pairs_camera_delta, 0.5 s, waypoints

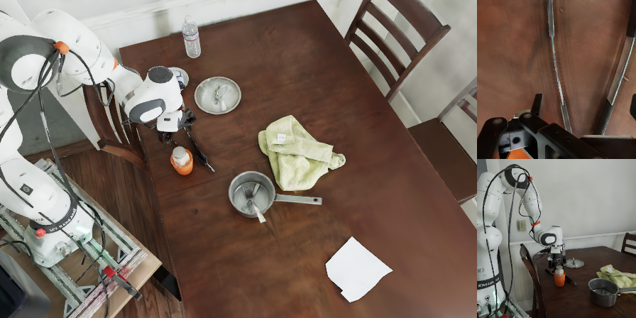R -218 -84 1257, 1 45 89, 74 -61 30, 88. Camera 1123, 0 -45 -89

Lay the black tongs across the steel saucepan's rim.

position x=+6 y=+8 z=+20 rotation rx=-0.2 ry=+0.0 rz=-0.1
